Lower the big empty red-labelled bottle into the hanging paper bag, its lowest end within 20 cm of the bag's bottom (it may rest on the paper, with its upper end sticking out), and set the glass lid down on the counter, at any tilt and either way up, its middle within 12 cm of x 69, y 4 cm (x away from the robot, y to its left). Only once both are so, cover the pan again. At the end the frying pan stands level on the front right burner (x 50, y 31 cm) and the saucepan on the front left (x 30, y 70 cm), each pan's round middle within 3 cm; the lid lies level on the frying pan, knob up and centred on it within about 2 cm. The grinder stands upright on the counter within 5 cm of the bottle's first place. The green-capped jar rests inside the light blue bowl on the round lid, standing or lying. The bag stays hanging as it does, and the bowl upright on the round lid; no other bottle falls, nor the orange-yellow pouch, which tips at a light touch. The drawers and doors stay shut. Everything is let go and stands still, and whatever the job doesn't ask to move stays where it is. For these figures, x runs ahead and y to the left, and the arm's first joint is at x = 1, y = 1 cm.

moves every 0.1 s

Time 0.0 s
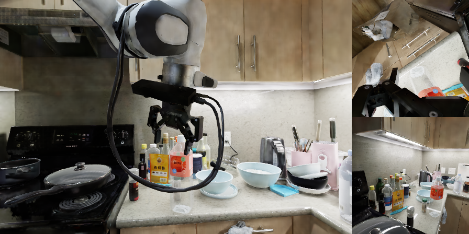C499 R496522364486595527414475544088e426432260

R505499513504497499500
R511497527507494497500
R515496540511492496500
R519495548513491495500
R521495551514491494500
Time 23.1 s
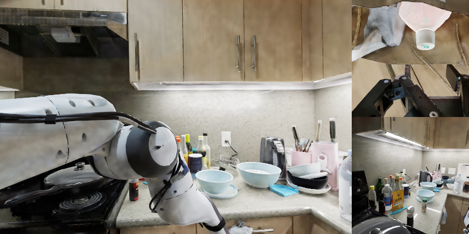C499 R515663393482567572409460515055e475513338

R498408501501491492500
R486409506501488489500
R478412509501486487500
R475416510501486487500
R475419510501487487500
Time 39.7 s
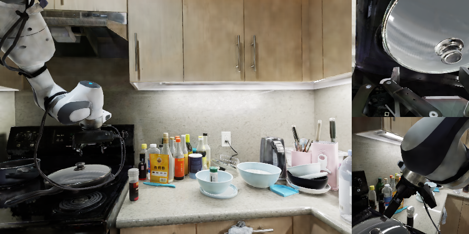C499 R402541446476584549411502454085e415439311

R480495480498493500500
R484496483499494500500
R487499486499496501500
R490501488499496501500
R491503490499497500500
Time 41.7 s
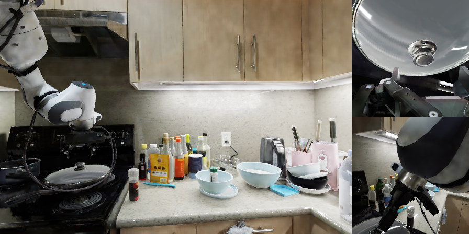C499 R390542441470585544417500444085e414438309

hold
R498510507
R495521513
R492529519
R489532525
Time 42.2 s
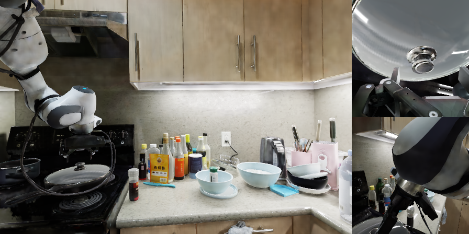C499 R389548441469585543417498444085e413440312

R490526526
R493519524
R495512521
R497506518
R498503516
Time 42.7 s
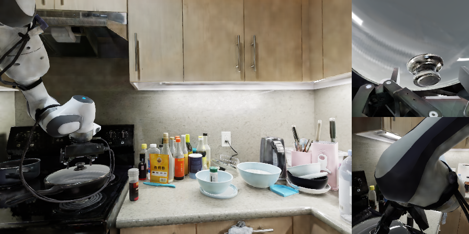C499 R387555446470586542418499443085e410444319

R498501514
R498500512502501500460
R499499511502501500460
R499498510502501500460
R499498510502501500460
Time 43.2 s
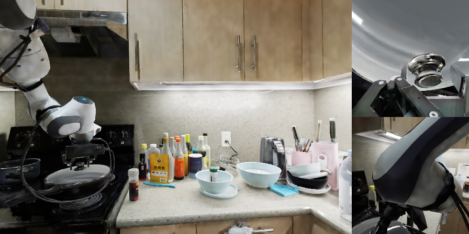C499 R387556447470585542418499443060e409445320

R499498510502501500460
R499499508502501500460
R499500506501501500460
R500500504501501500460
R500500502500501499460
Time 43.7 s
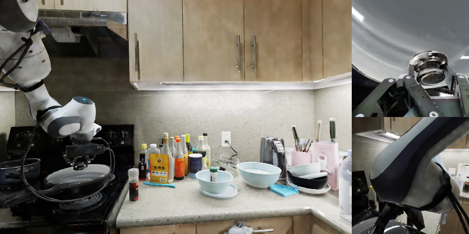C499 R386555448470585544417500444046e409445321

hold
hold
hold
hold
R507481499
R513462499
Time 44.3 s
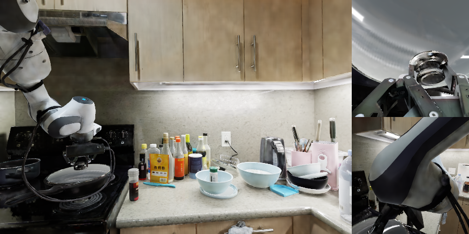C499 R387555449472585544417501445046e410445320

R525447493501503500490
R533433486501505502490
R537439475501507503490
R540453465500509503490
R540468457500510503490
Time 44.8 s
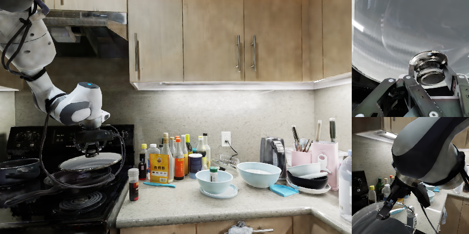C499 R401541449478584549412504453046e414440313

R528480461500507503490
R528484463501508502490
R531484465502509502490
R537483464503511502490
R529483469503508502490
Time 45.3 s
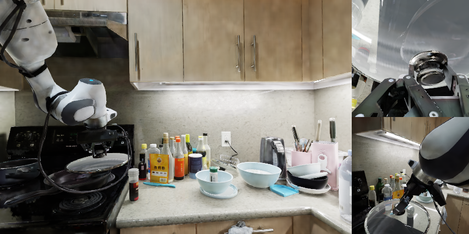C499 R414540441485584552406504465046e419436305

R531483468503509502490
R533483467503510502490
R538484465503511501490
R530485469503508502490
R531485469503509502490
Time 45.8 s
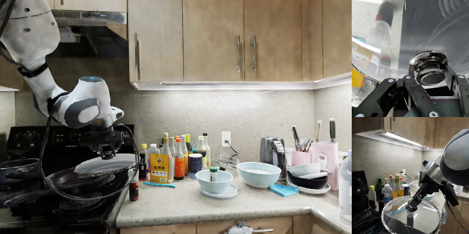C499 R427540433493583555403506478046e423434299

R533485468503509502490
R538486467503511501490
R530486471503508502490
R530487470503509502490
R531487470504510501490
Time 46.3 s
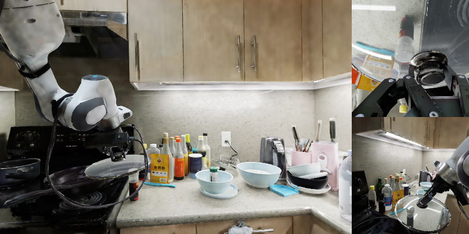C499 R441540426501582557401507491046e427433293

R536488469504511501490
R528488473504509501490
R529489473503509501490
R531490474504510500490
R536491473504511500490
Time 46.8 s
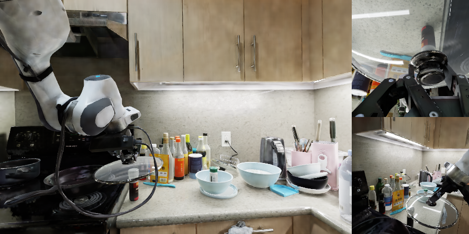C499 R454541419509581558400508506046e428432290

R540493473503512500490
R541494473503512500490
R541496476503512500490
R540498479503511500490
R540502484502511500490
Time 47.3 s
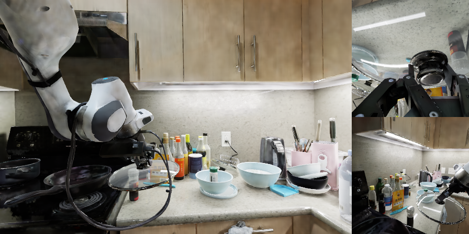C499 R471544412519581556403507522046e430432290

R540506489502511500490
R538513497501510500490
R537517504501509500490
R531521515500507501490
R527523525500505502490
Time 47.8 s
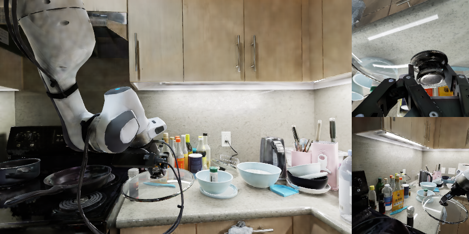C499 R483553410524582552406506533046e433434298

R521524532500503503490
R519525536500502503490
R518525537500502503490
R517525537500502503490
R515526537500502503490
